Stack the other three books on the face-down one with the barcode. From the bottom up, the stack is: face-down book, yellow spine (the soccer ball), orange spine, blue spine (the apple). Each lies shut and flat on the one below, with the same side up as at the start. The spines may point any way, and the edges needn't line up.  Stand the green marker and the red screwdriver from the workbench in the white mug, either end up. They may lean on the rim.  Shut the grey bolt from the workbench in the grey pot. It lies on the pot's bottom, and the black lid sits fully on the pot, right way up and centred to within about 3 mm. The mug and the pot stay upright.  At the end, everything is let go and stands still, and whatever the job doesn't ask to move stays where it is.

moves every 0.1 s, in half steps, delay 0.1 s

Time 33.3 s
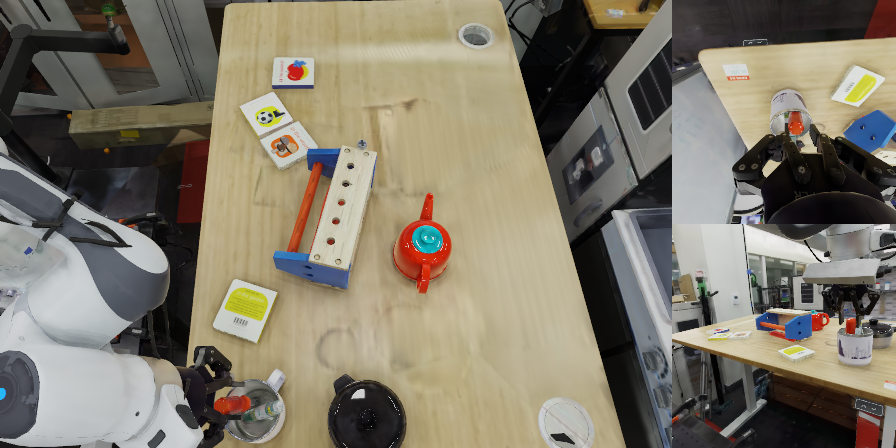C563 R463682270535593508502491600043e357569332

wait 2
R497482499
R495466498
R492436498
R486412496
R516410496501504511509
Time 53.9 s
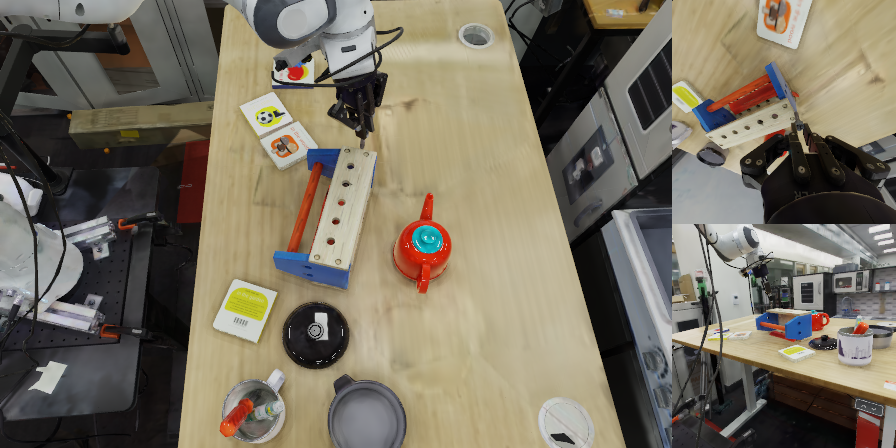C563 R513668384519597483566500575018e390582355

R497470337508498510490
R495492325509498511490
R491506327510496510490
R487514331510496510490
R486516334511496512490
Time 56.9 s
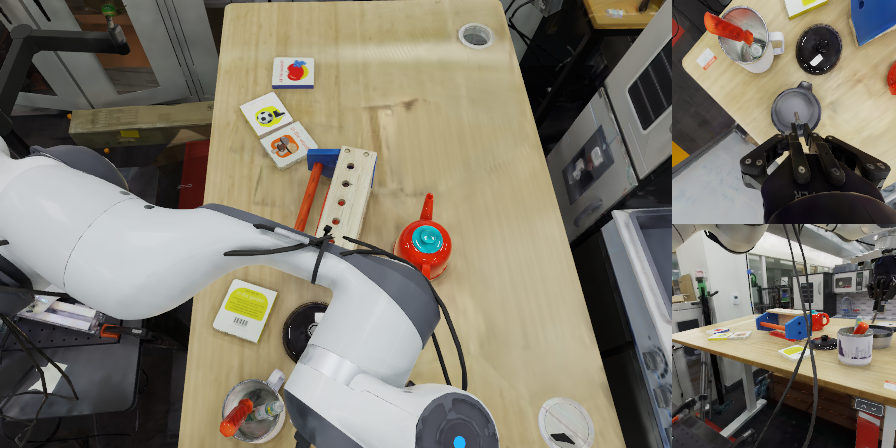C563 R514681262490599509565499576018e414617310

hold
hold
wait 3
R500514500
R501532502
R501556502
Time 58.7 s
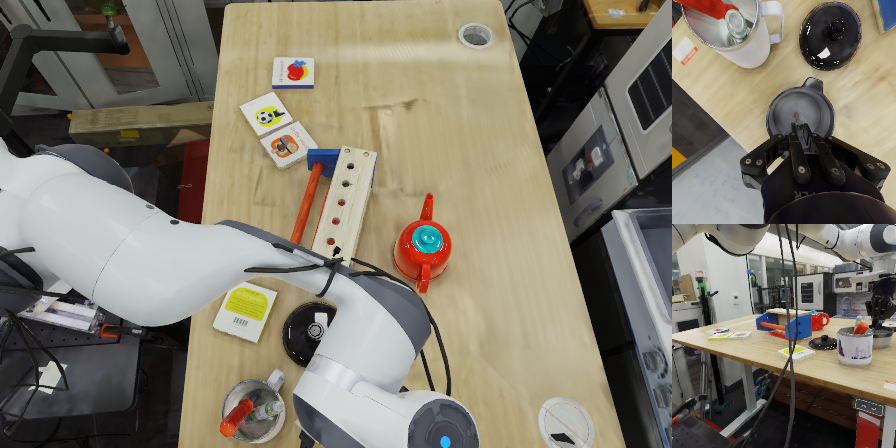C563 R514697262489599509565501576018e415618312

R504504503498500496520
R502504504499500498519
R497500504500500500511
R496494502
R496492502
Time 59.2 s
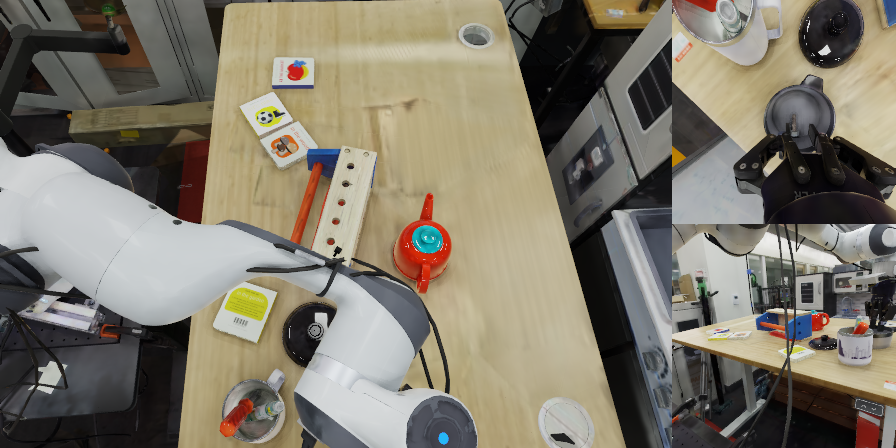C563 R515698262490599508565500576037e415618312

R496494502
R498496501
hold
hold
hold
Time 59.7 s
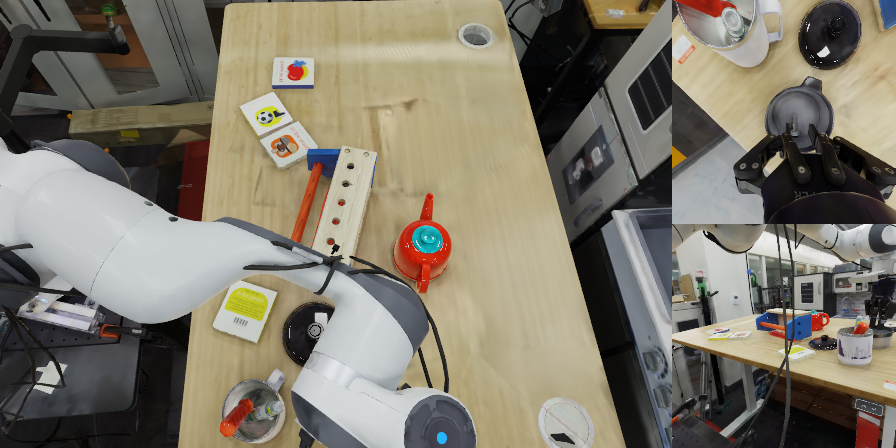C563 R514697263490599508565500576037e415617312

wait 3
R501484497
R503464496
R499432503499496498500
R492406511499492498500
R471412543499482498516
R462436551500482500516
R436458583497472499512
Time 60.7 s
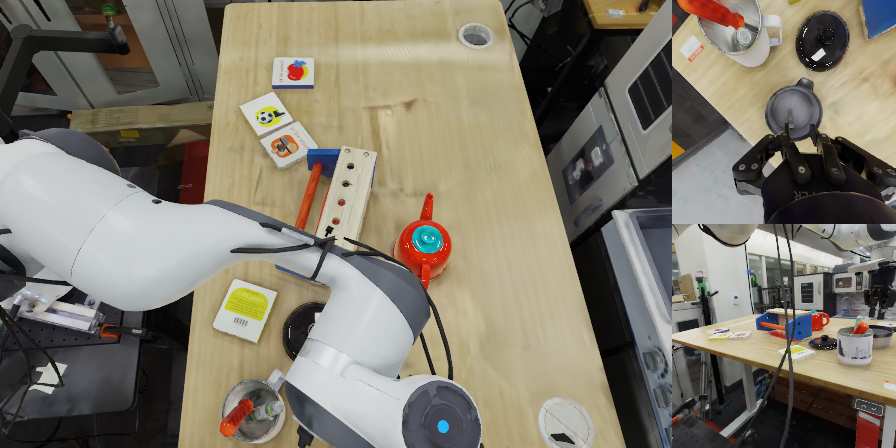C563 R516687265494600507562498579045e412611314

R418488605495462496500
R399506627494452494500
R386520636494450494500
R372538637496450497500
R371558622496456500500
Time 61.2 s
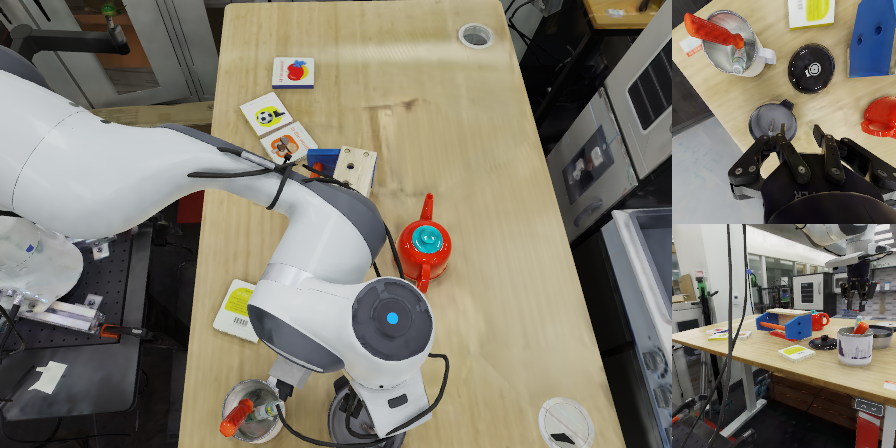C563 R509682283499600503541498591053e401592325

R385560602495462498500
R412550576494470497500
R434538559495476496500
R458520532495484496500
R477506513496490497500
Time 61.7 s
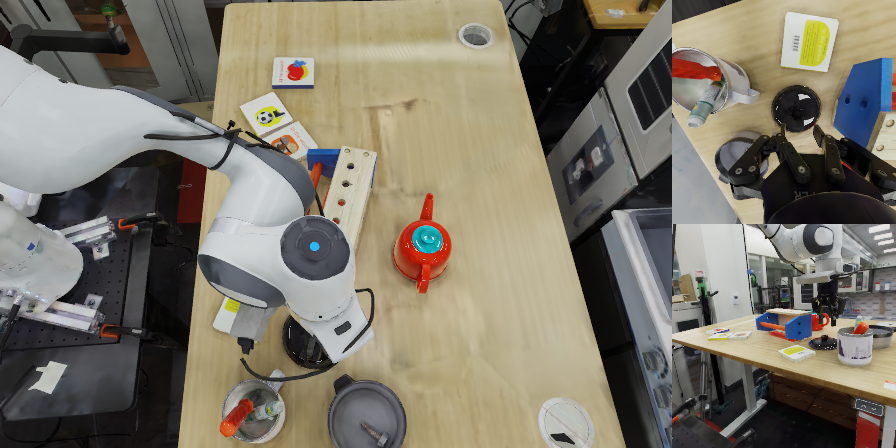C563 R493693301498600502522499598053e388580332

R491494500496494497500
R499490494
R503488494
R503490494
R503492494
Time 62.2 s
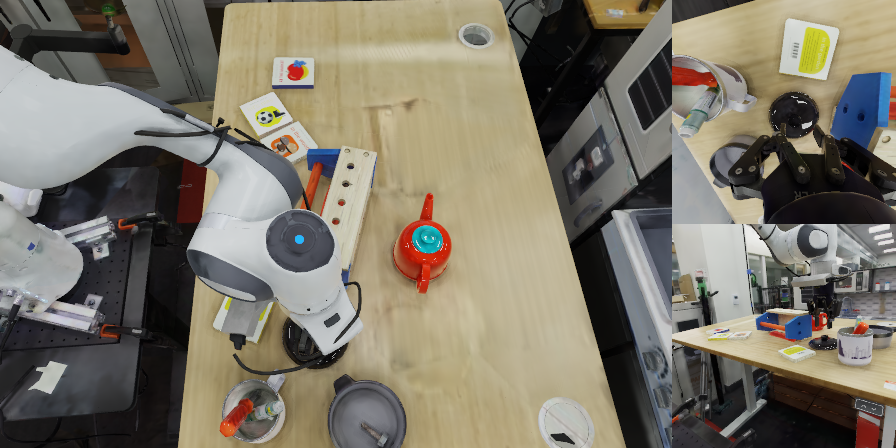C563 R490694302499600501519499598053e385579333

R503494496
hold
hold
hold
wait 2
R501520497
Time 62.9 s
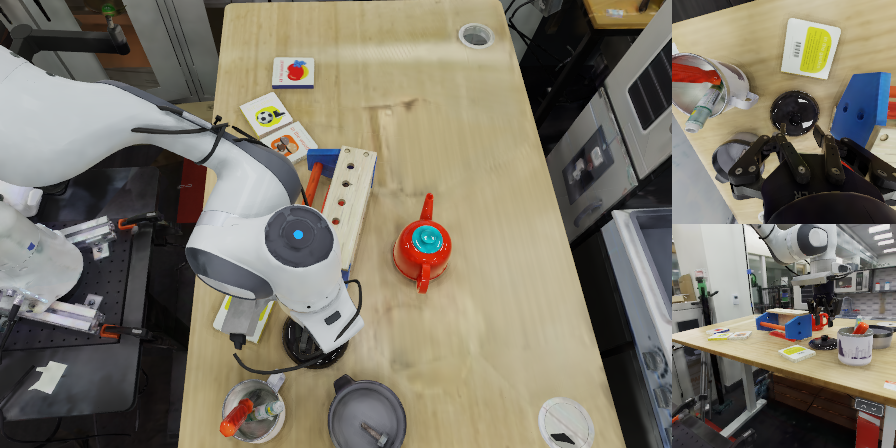C563 R491693302500600500518500598053e385579333

R498536496
R499554498
R501568497
R505564497
R508556498
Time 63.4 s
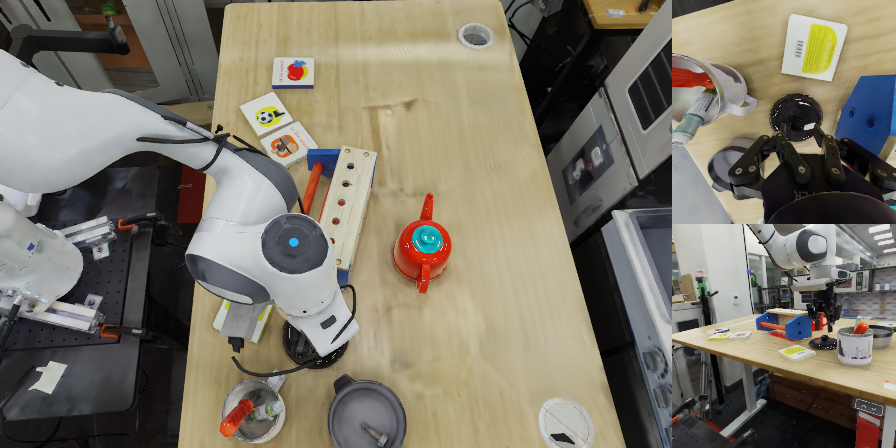C563 R489699302500600500518500598053e386579332

R510538497
R511522499
R509512500
R509508500
R509508500
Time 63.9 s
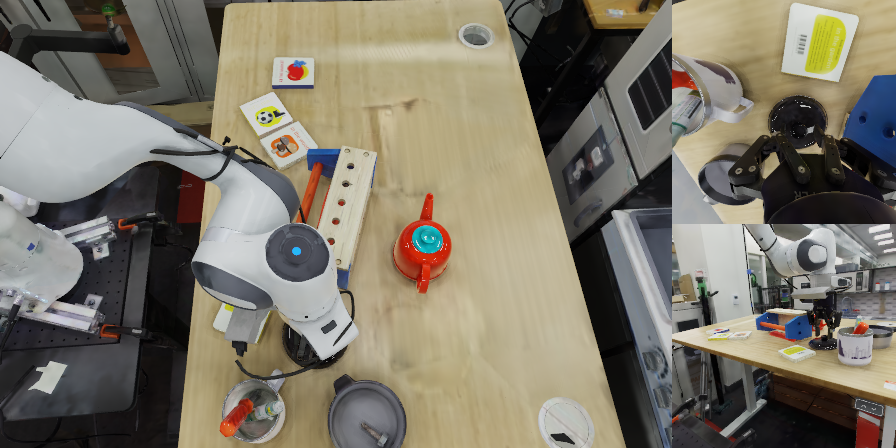C563 R489704301500600500518500598053e389581332

R508508498
R508508498
R508506498
R509504500
R509502500
R508500502
R504498503
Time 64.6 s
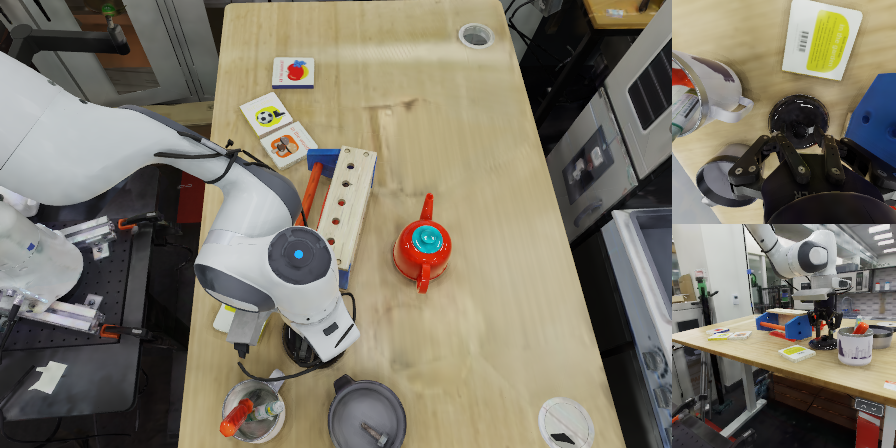C563 R490705301500600500518500598053e390581332

hold
hold
hold
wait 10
R496498502500500500460
R498498501500500500460
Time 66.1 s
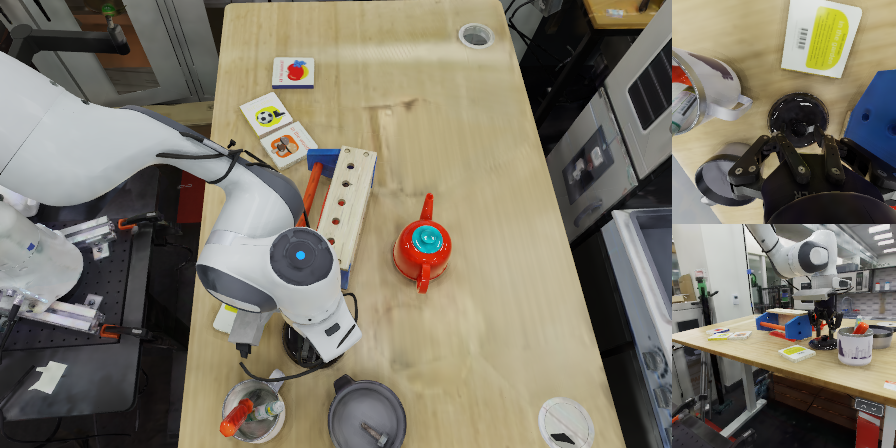C563 R491705301500600500518500598051e390582331

R498498501500500500460
R498498501500500500460
R498498501500500500470
R498498501500500500470
R498498501500500500470
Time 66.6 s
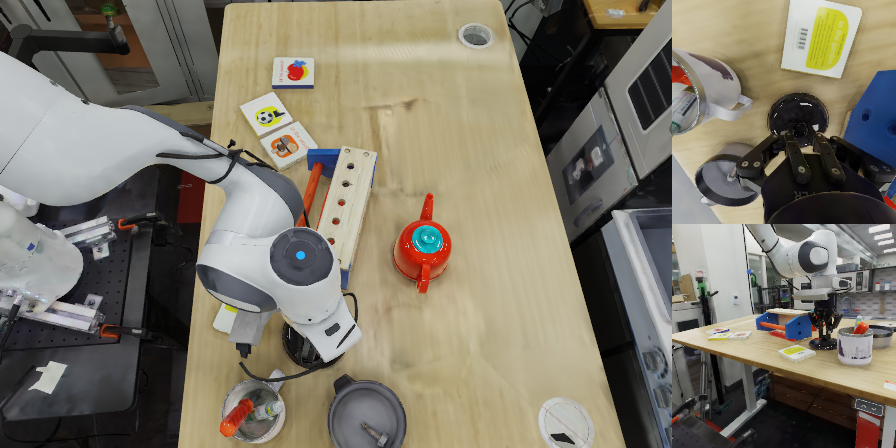C563 R491705301500600500518500598030e390581332

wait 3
R498480501
R498460501
R504424495
R509394488
R532370462
R549360436
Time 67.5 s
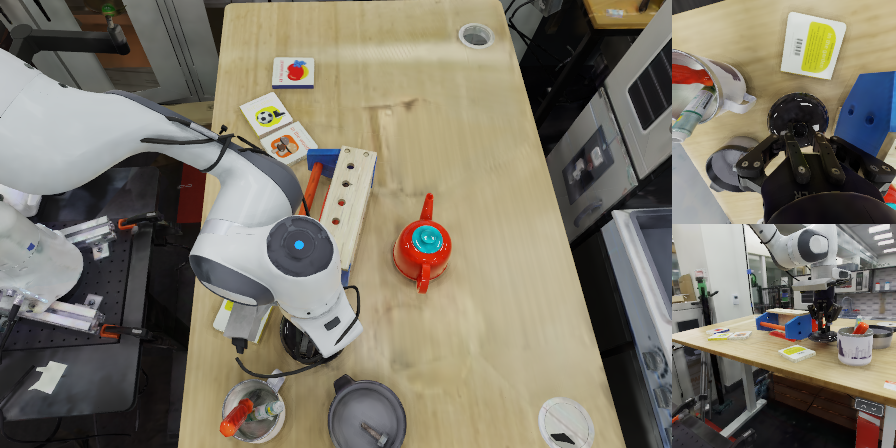C563 R490697302500600501518499598030e387580332

R576388398
R598420371
R610472357
R622514353
R619548364
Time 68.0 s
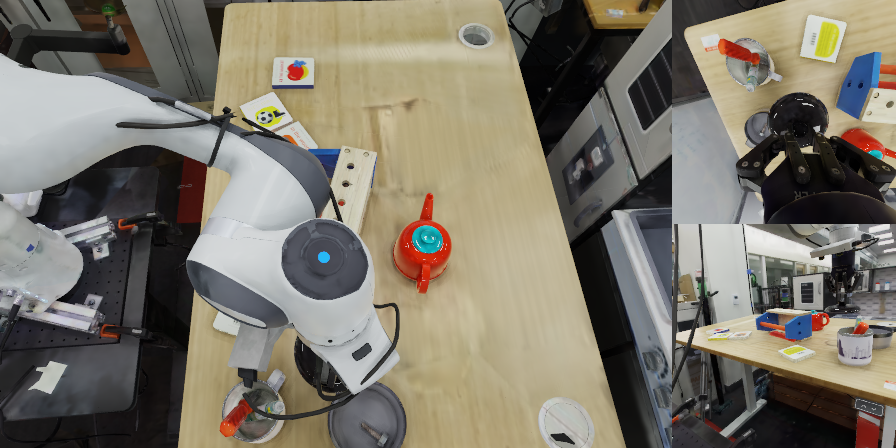C563 R501672286501600501518499598030e389582328

R611562375
R592568394
R574566411
R554548436
R539530458
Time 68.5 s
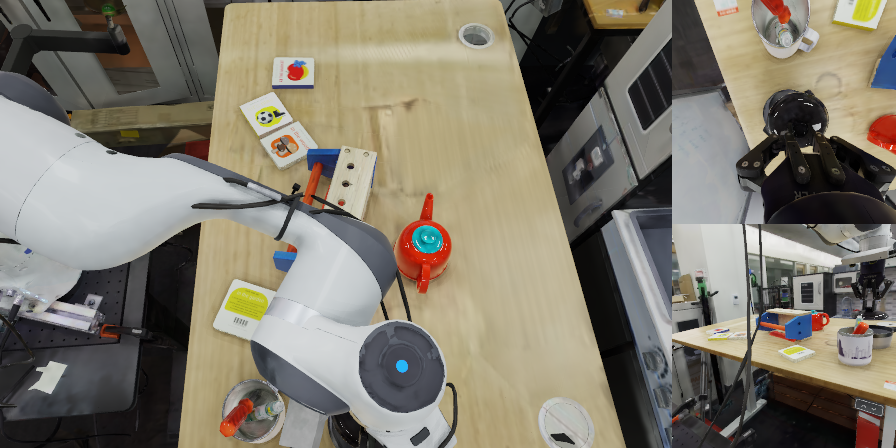C563 R514681268500600501518499598030e405598319

R527514474
R520506482
R516506484
R514508483
R510510485
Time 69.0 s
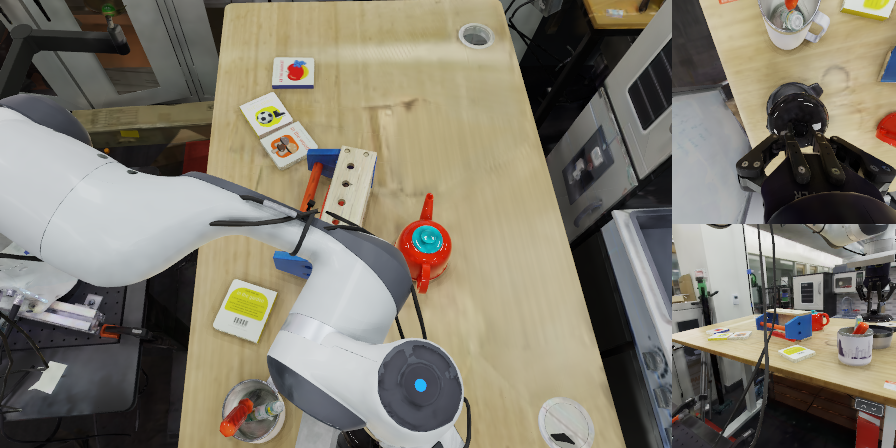C563 R517683265500600501518499598030e409604317

R506506490
R503502496
hold
R499496503
R497496504
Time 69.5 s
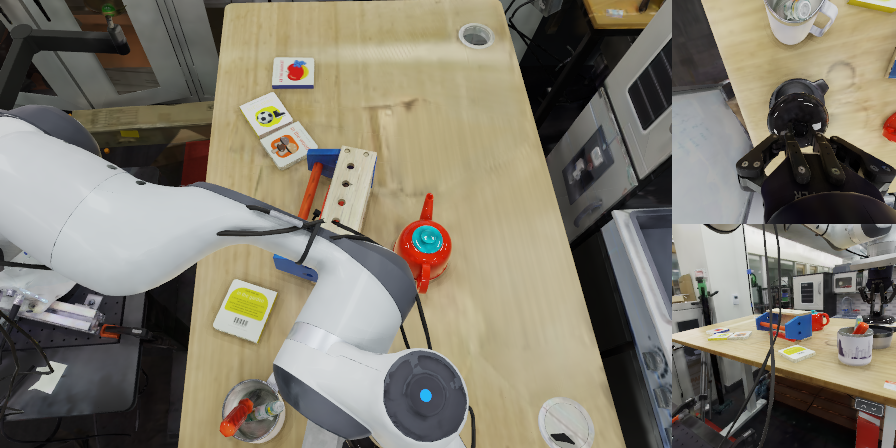C563 R518684263500600500518500598030e410606315

R497498504
R496498505
R497498504
R497498504
R497498504
R497498504
R496498502
R496498502
R496498502
R496498502
R496498502
R496500502
R496500502
R496502502
R496502500
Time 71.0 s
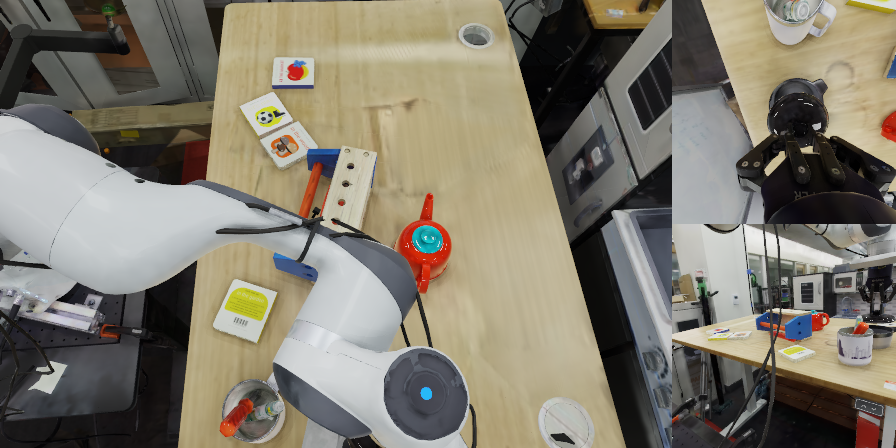C563 R518684263500600500518500598030e410606316

hold
R487508501
R477516504
R471520502
R473524501
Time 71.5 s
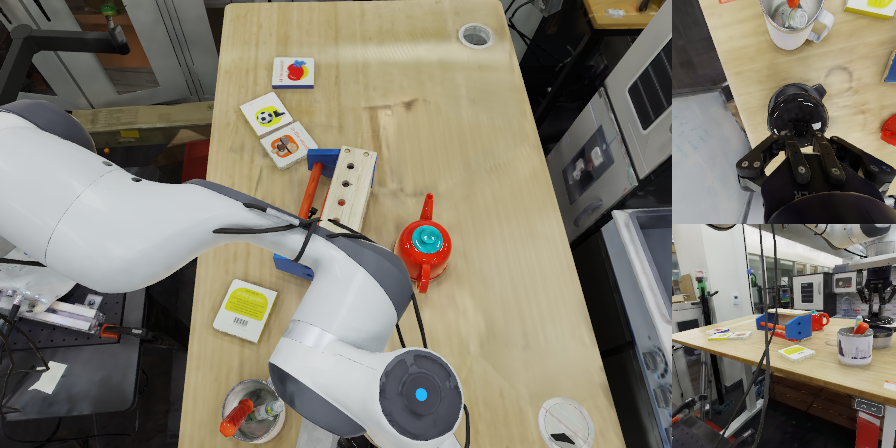C563 R515685264498600501518499598030e409604316

R481522499
R488520500
R498518496
R504516495
R509512495
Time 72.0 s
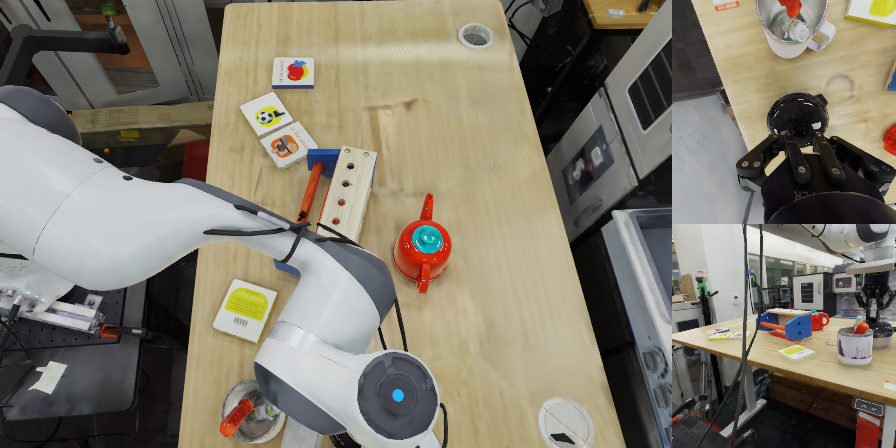C563 R511689265498600502519499598030e406600317

R511506494495500496490
R512502493495500496490
R512500493495500496490
R513500491495500496490
R513500491495500496490
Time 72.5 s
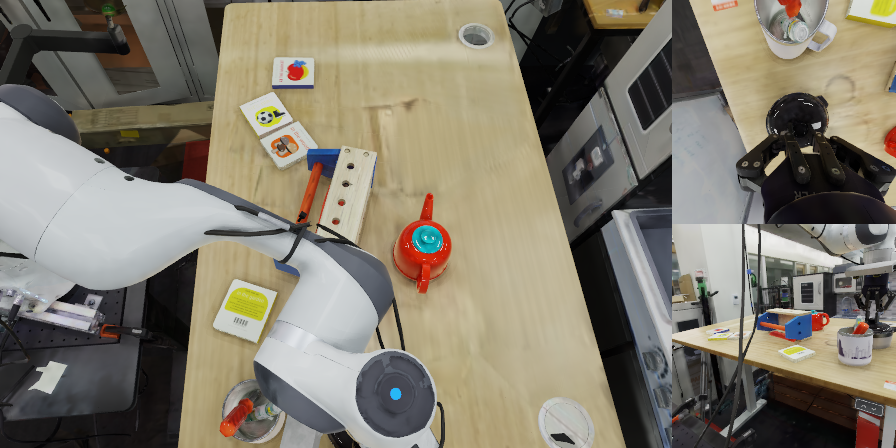C563 R511690265498600502518499598030e406600317

R510502492
R506502494
R504504498
R501502497
hold
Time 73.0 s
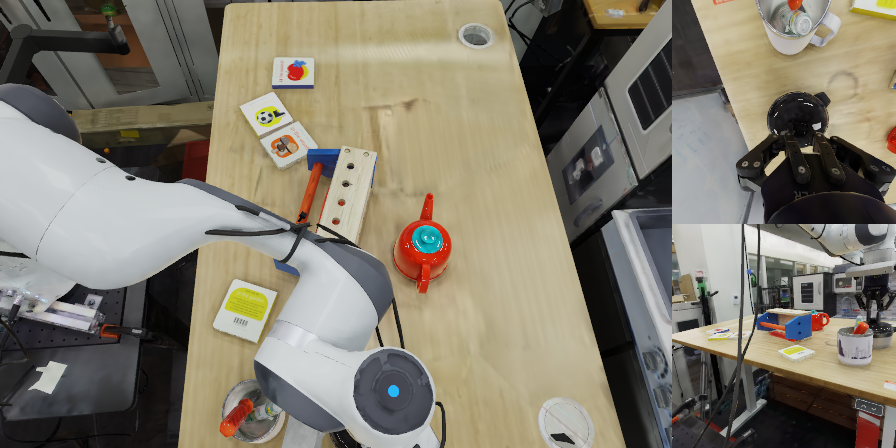C563 R512690265500600500518500598030e406600318

hold
R501500497
hold
hold
hold
hold
hold
hold
R504500500
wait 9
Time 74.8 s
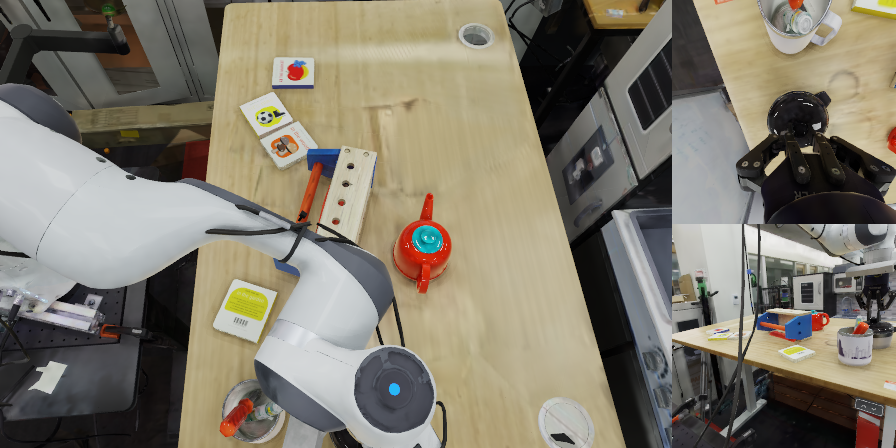C563 R513689264500600500518500598030e406600318

hold
hold
hold
hold
hold
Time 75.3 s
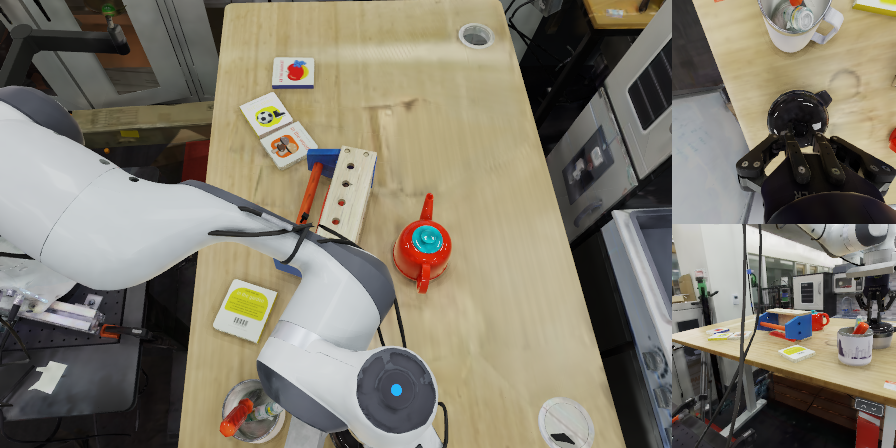C563 R513690264500600500518500598030e407601317

hold
R496500502
R496500502
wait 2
R498502501
R498506501
R498508501
R498512501
R499510498
R499508498
R499506498
R499504498
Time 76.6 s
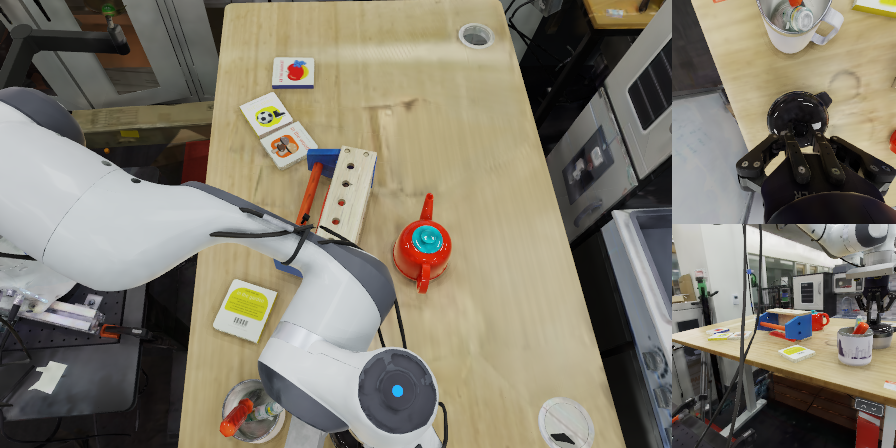C563 R513691264499600500518500598030e407601317

R499504498
R499504498
R499504498
R499504498
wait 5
R500496500
R500490500
R499490498
R496490497
R497490499
R497490499
R498490501
R498490501
R499490503
R499490503
R499490503
R499492503
R498496501
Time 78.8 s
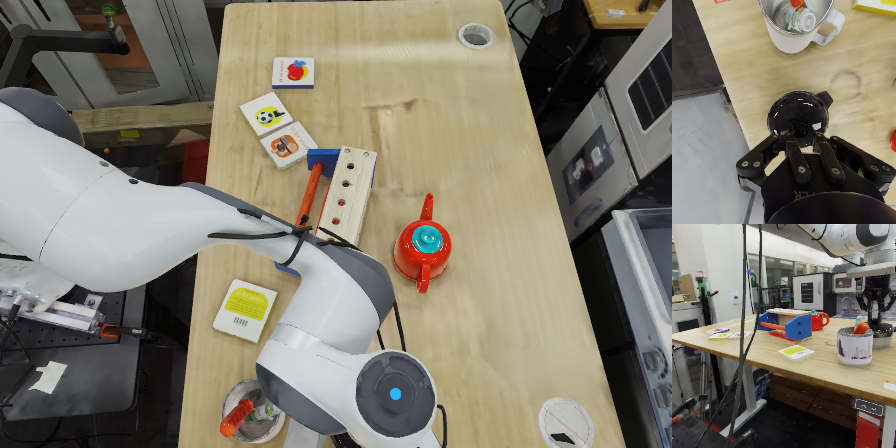C563 R513690263500600500519500598030e407601317

R496500502
R496502502
R496502502
hold
hold
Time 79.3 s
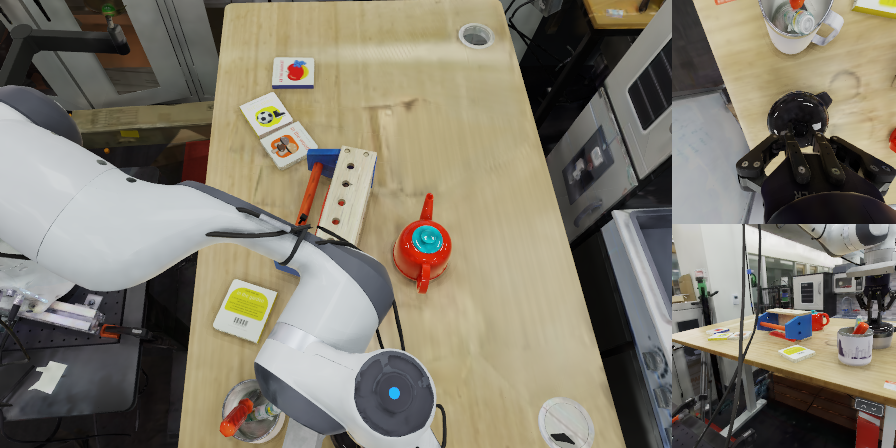C563 R512690264499600500519500598030e407601317

hold
R500504500
R500508500
R500510500
R502510499
R504508498
R504508498
R504508498
R504508498
R504508498
R504508498
R504508498
R504506498
R504506498
R504500498
R502490499
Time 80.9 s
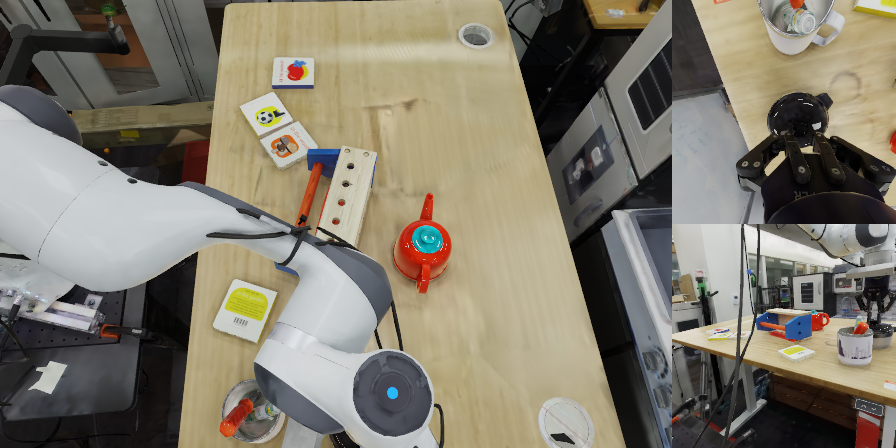C563 R512691264500600500518500598030e406600317

R504490500
R507490501
R507490501
R507490501
R507490501
R507490501
R506490499
R504490500
R502494499
hold
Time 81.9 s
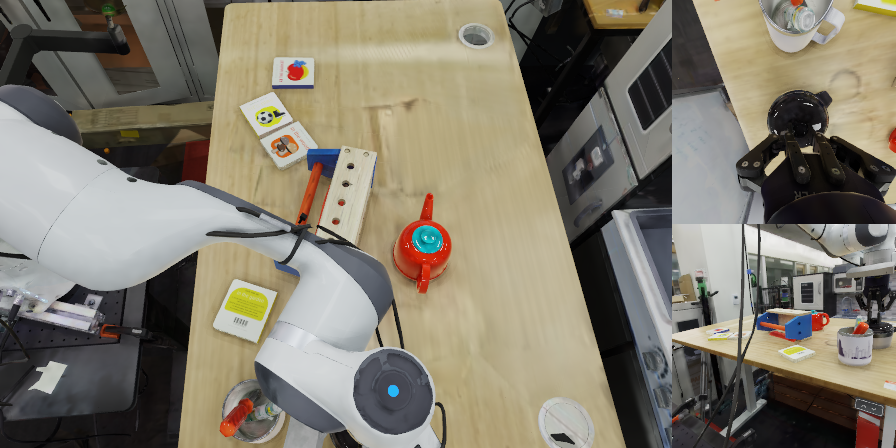C563 R513690264501600499518500598030e406600317

hold
R496502500
hold
hold
hold
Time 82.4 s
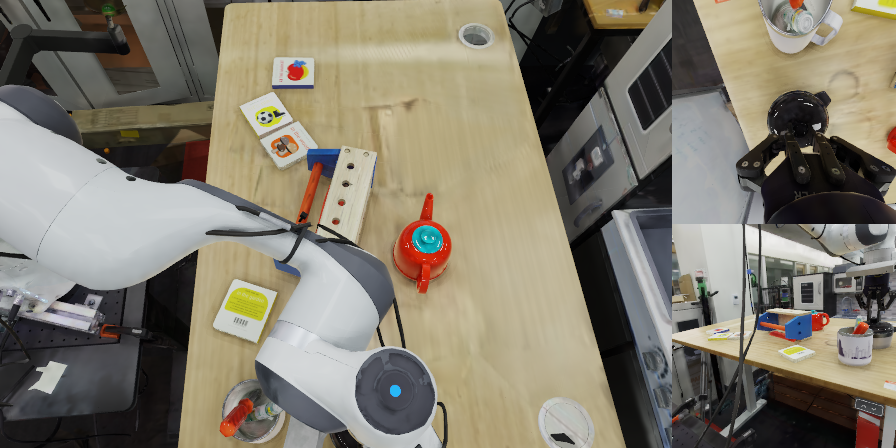C563 R513690264500600500518500598030e407601317

hold
hold
hold
hold
hold
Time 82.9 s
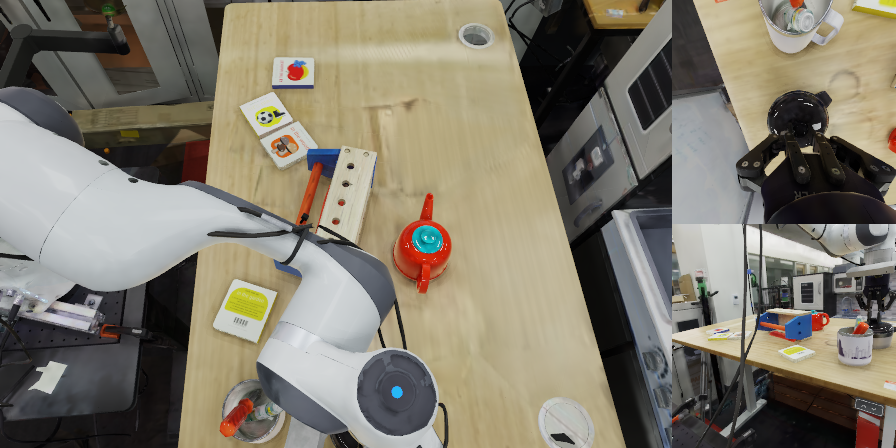C563 R513690264499600500518500598030e407601317

hold
hold
hold
R498500501
R496500502
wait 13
R498496501
R500496500
hold
hold
hold
hold
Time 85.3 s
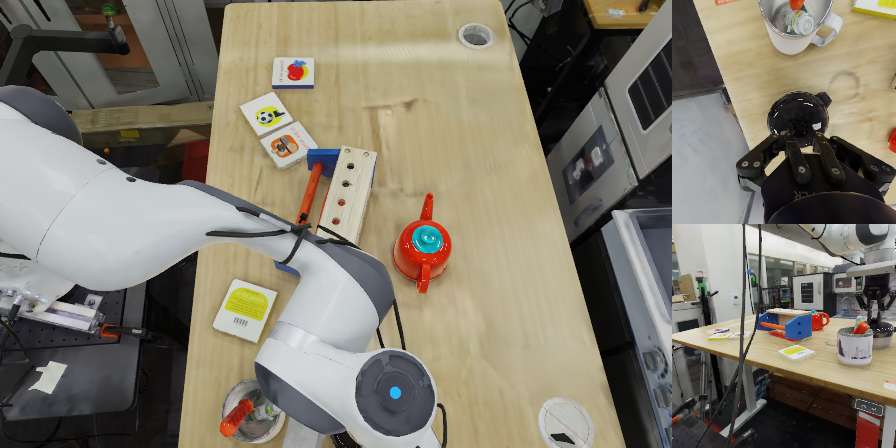C563 R512690264499600500519500598030e407601317

R500506500
R500510500
R502512499
R504512498
R505508497
R505508497
R505508497
R505508497
R505508497
R505508497
R505508497
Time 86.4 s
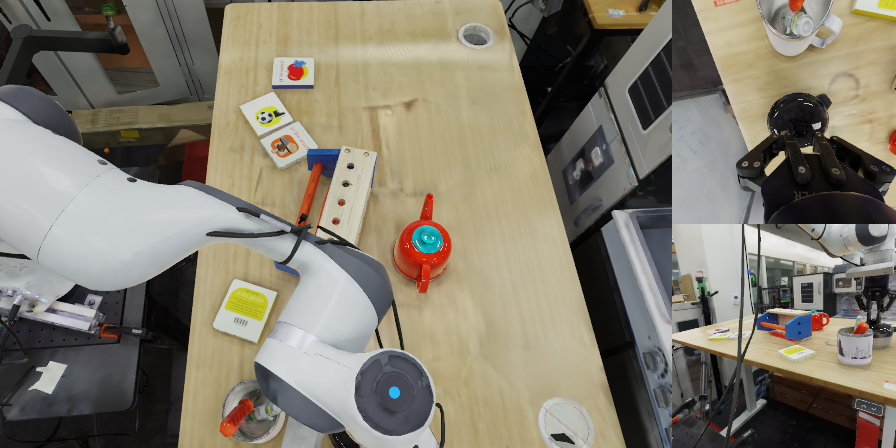C563 R512691264499600500519500598030e406600317

R505508497
R504506498
R504506498
R502504499
hold
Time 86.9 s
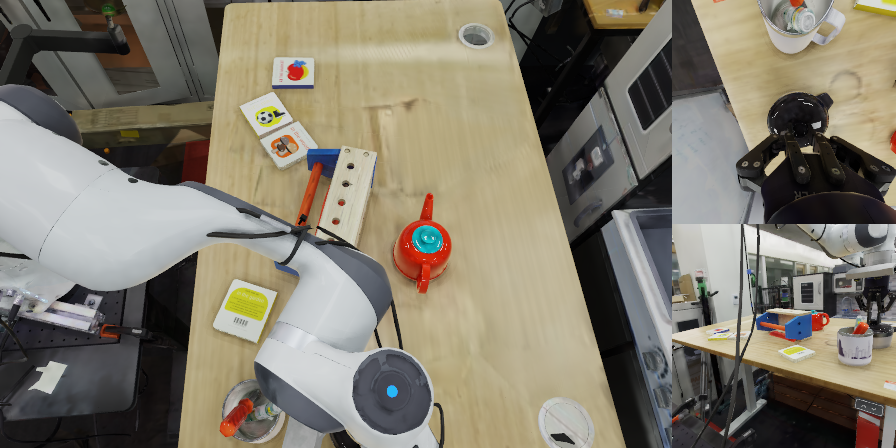C563 R512691264500600500519500598030e406600317

R500496500
R500490500
R503490501
R504490500
R504490500
R504490500
R504490500
R504490500
R504490500
R504490500
R503492501
R501496502
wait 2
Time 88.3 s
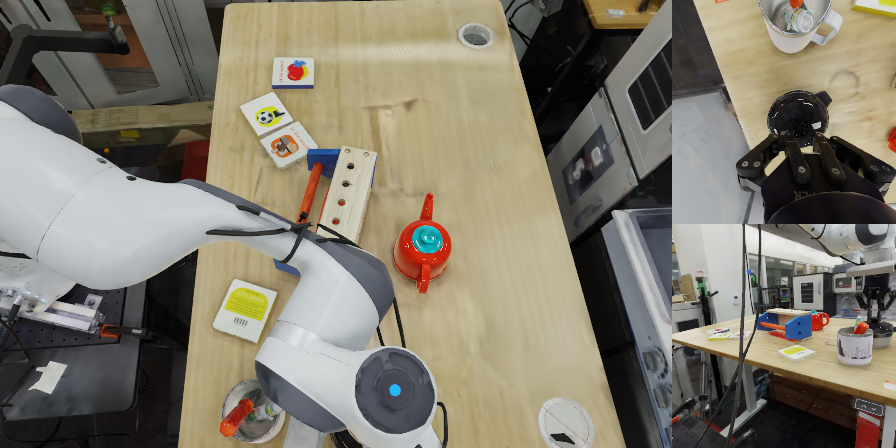C563 R513689264500600500518500598030e407601317

hold
hold
hold
R498498501
hold
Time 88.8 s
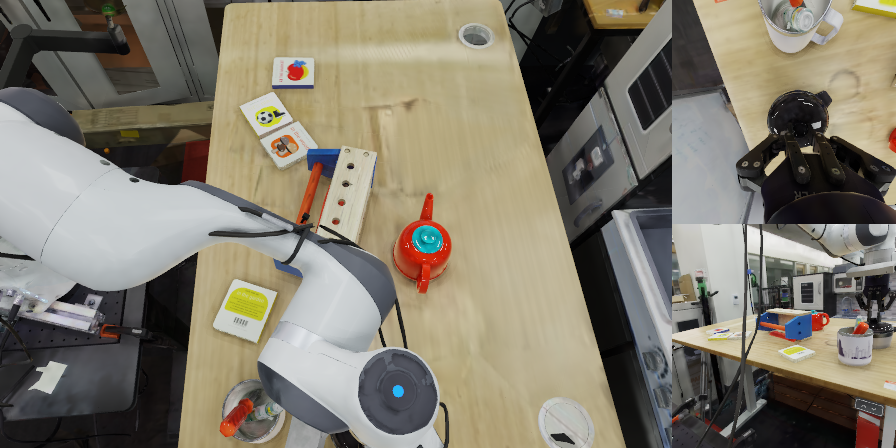C563 R513690264499600500518500598030e407601317

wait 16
R496502500
R496502500
R496502500
hold
hold
hold
R498500501
hold
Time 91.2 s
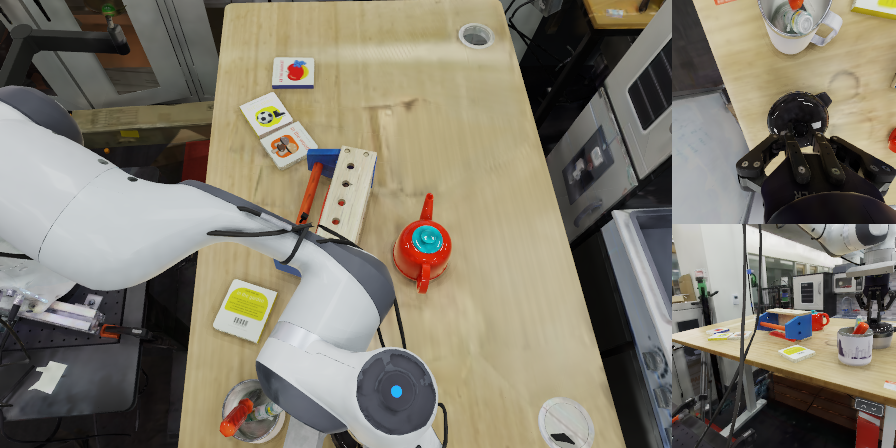C563 R512690264499600500519500598030e407601317

hold
hold
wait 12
R503506501
R501510502
R501512502
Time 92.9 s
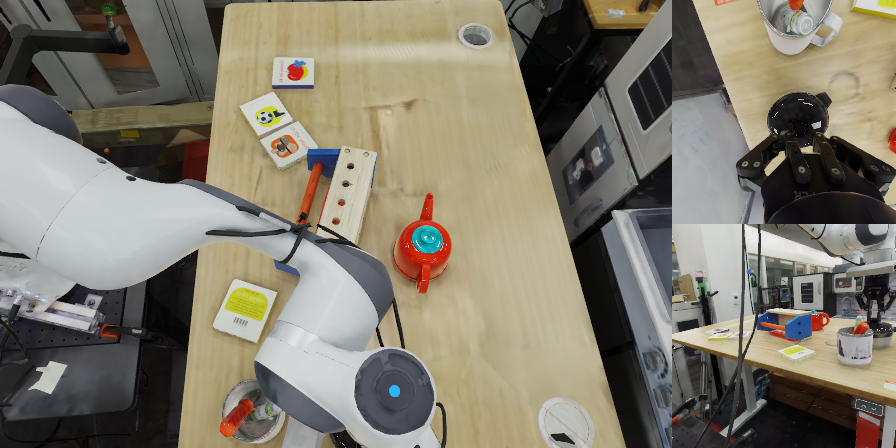C563 R512690264499600500519500598030e406600317

R501512502
R503510501
R503506501
R503506501
R503506501
R503506501
R503506501
R503504501
R503504501
R503504501
R503504501
R503504501
R503504501
R503504501
R503504501
R502504499
R502504499
R502504499500500500515
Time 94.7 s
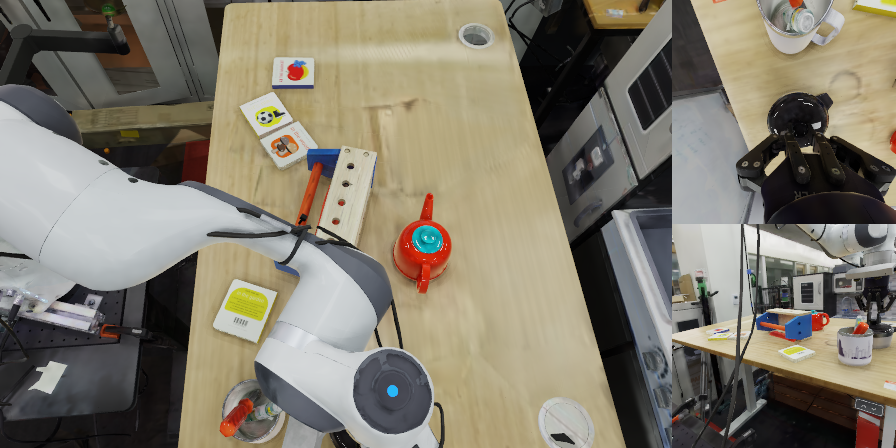C563 R512691264500600500519500598030e407600317

R502502499500500500515
R502502499500500500515
R502498499500500500508
R503490496
R503488496
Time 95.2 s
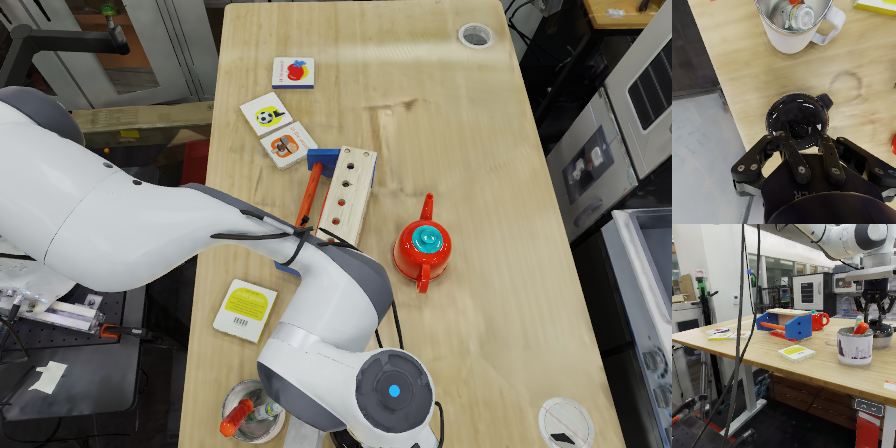C563 R512693265499600500518500598045e407601317

R503488496
R500490496
R498494496
R496496497
R495498498
R495498498
R496498500
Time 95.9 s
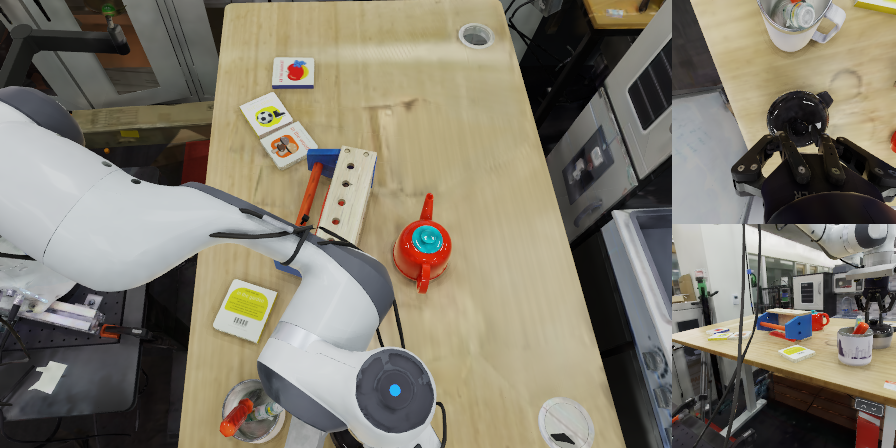C563 R513691264500600500518500598045e407601317

R496498500
R496498502
R496498502
R496498502
R496500502
R496498502
R496498502
R496498502
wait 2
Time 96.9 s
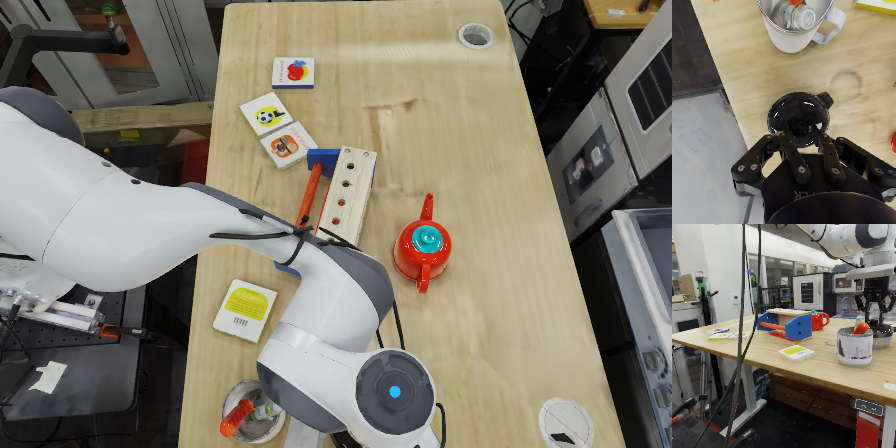C563 R512691264499600500518500598045e407601317

R498480501
R498460501
R495434523500498500500
R489416547500494500500
R479416594500490500500
R470426636500486500500
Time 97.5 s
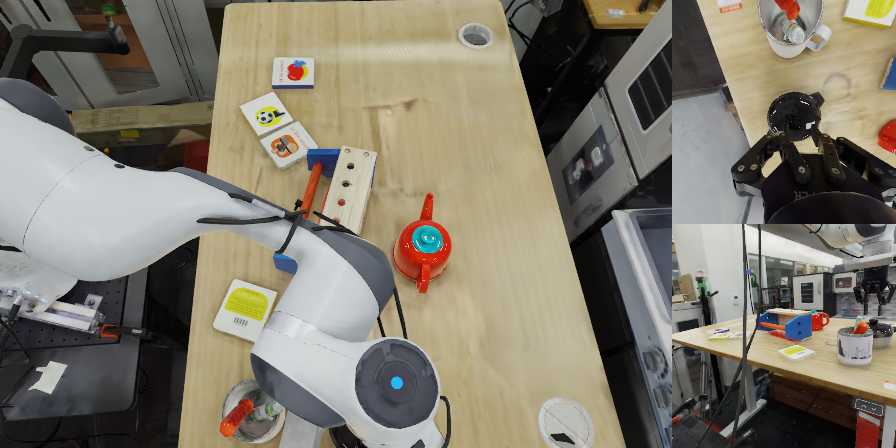C563 R512682267500600500517500598045e404598319

R456450668498484501522
R441470683496484502522
R433488685496484502519
R431498682495484498510
R435506675494482497500
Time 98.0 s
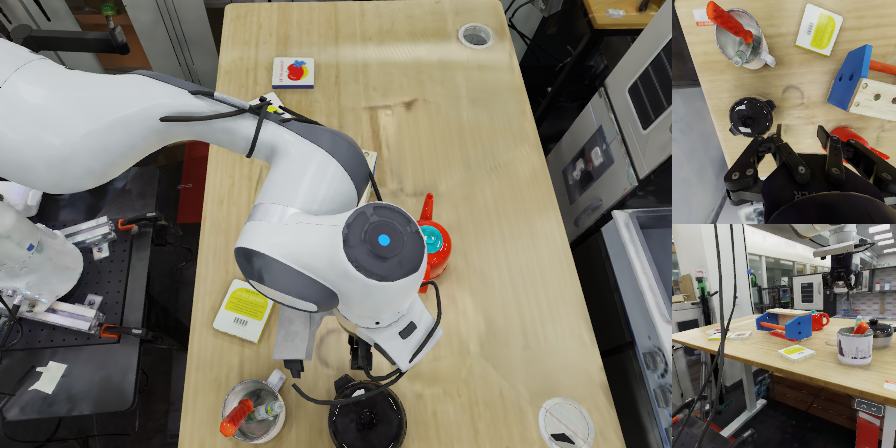C563 R508672294498600503507497600066e396586329

R436510673491482496500
R439514671491480496500
R442516672492480493500
R445520670492480493500
R448520666493480492500
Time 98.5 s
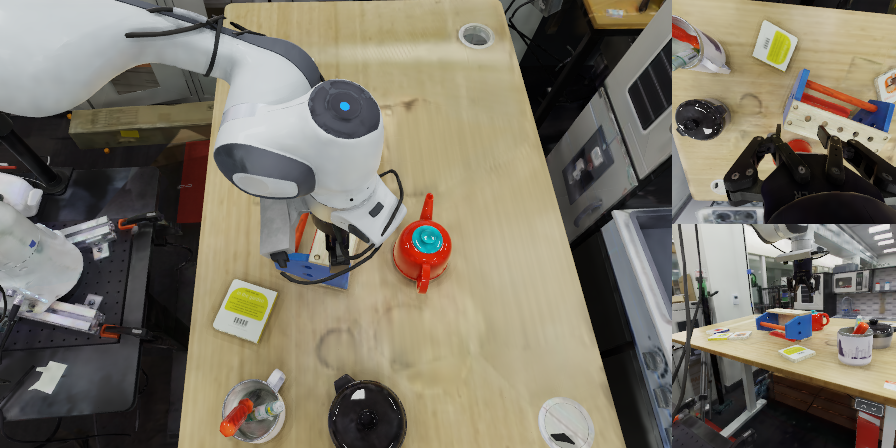C563 R499672329497600503492496600067e384578338

R450524665493480492500
R451524664493480492500
R454528665492480490500
R456530664492480490500
R458534665492480490500
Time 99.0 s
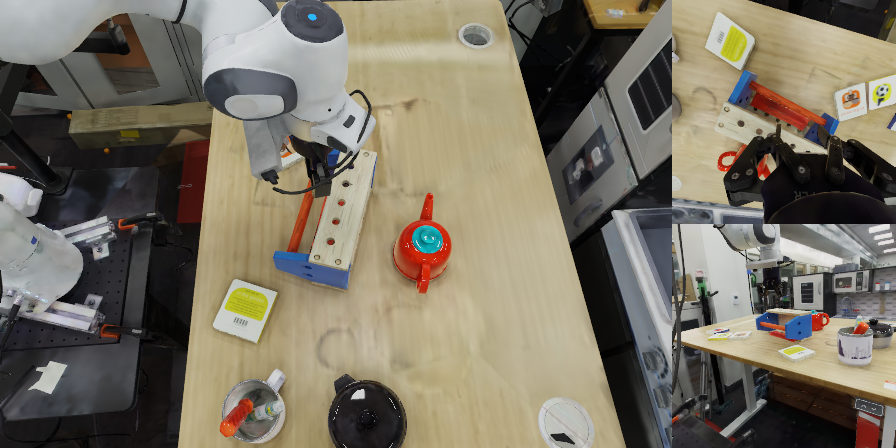C563 R489676366496600503476496597067e378575345

R460536664495480491500
R463540664495480491500
R467546664495480491500
R473554666495482491500
R477562668496482493500
